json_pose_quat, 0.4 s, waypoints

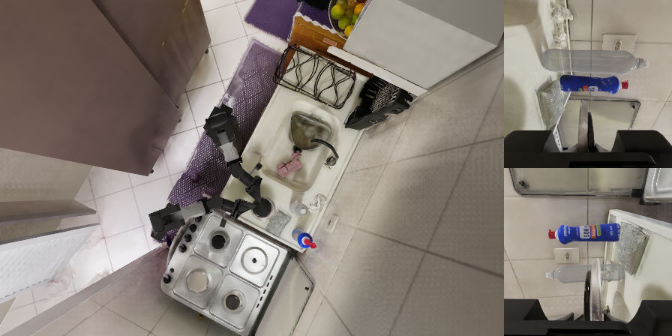R 375 -7 207, 99 14 -7, -8 0 -100, 41. L 389 24 199, 97 -21 -8, 8 1 100, 19. Camera 345 42 1466, -5 9 -99, 89 46 0
{"right": {"position": [0.375, -0.007, 0.207], "rotation": [0.517, -0.550, 0.485, -0.442], "gripper": 0.041}, "left": {"position": [0.389, 0.024, 0.199], "rotation": [0.533, 0.565, 0.469, 0.420], "gripper": 0.019}}

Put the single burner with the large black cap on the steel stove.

{"right": {"position": [0.383, -0.005, 0.202], "rotation": [0.512, -0.554, 0.483, -0.445], "gripper": 0.043}, "left": {"position": [0.389, 0.025, 0.199], "rotation": [0.533, 0.566, 0.469, 0.419], "gripper": 0.008}}
